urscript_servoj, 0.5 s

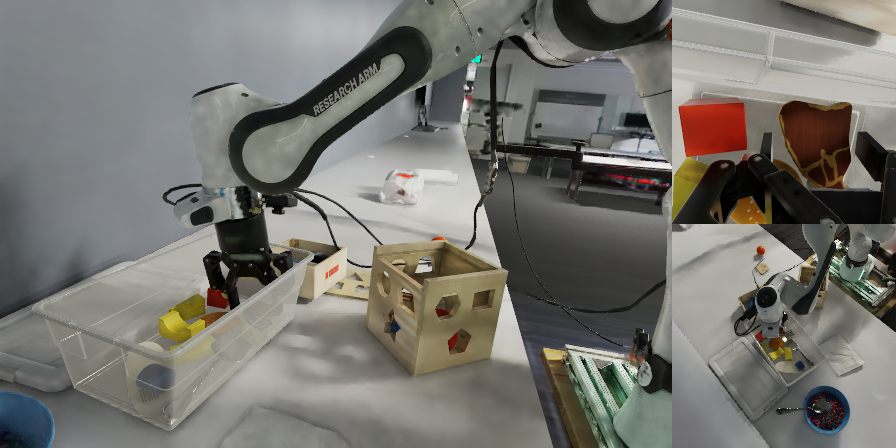R joints 1 31 6 -97 -10 119 -80, 628 44 19, -15 -10 -98, -99 -2 16, 72. Camera 365 607 357, 23 -93 -29, -96 -26 8
servoj([0.0116, 0.5361, 0.1025, -1.7003, -0.1667, 2.0852, -1.3916])
rq_move(45)

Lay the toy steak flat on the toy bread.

servoj([0.0125, 0.5429, 0.1008, -1.6895, -0.1709, 2.0745, -1.3882])
rq_move(167)
